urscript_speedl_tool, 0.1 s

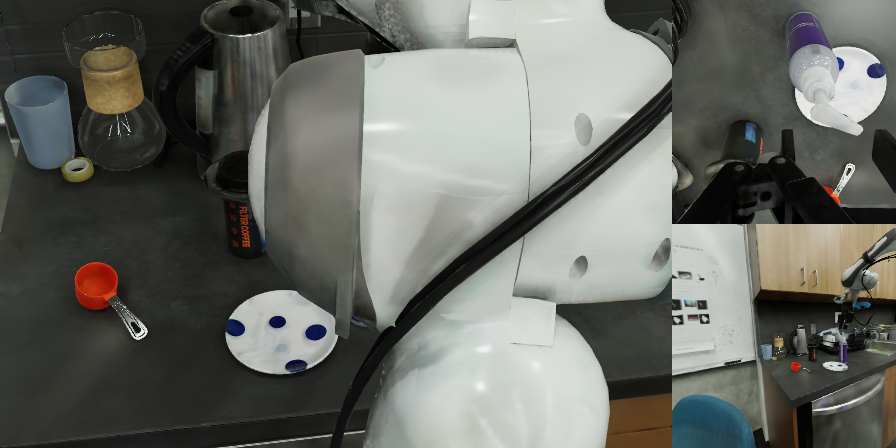R 34 589 792, -22 97 5, -24 -1 -97, 55. Camera 831, 0 65 76, 100 0 0

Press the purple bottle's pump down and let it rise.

speedl(in_tool([0.000, 0.000, 0.000, 0.00, 0.00, 0.00]), a=5)
rq_move(215)
